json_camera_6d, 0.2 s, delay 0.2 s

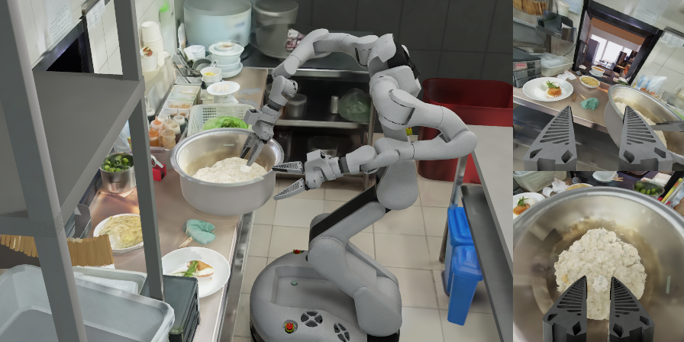R -41 -49 2596, -45 85 29, -43 -49 76, 56. L 67 42 2259, -93 25 28, -2 -78 62, 119. Base. Camera 1491, 0 -84 -54
{"right": {"position": [-0.041, -0.049, 2.596], "rotation": [-0.784, -0.216, -0.582, -0.430, -0.486, 0.761], "gripper": 0.056}, "left": {"position": [0.067, 0.042, 2.259], "rotation": [-0.374, -0.569, -0.732, -0.019, -0.785, 0.620], "gripper": 0.119}, "base": [0.000, 0.000, 0.000]}

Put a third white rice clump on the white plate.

{"right": {"position": [-0.043, -0.043, 2.602], "rotation": [-0.784, -0.217, -0.582, -0.430, -0.487, 0.761], "gripper": 0.057}, "left": {"position": [0.067, 0.042, 2.259], "rotation": [-0.374, -0.570, -0.732, -0.018, -0.784, 0.620], "gripper": 0.119}, "base": [0.000, 0.000, 0.000]}
